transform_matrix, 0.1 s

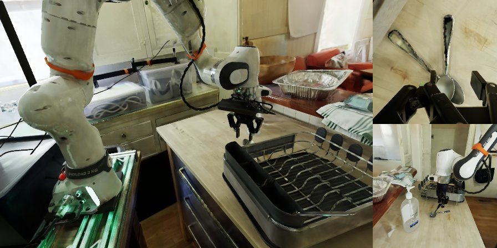R 549 139 86, -1 0 -100, -71 71 1, 51. Camera 284 -546 509, 5 90 -43, 99 -11 -11
matrix: -0.705 -0.709 -0.010 0.549 -0.709 0.705 -0.002 0.139 0.008 0.006 -1.000 0.086; gripper: 0.051

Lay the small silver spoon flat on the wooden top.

matrix: -0.697 -0.717 -0.003 0.554 -0.717 0.697 -0.001 0.138 0.003 0.001 -1.000 0.087; gripper: 0.050
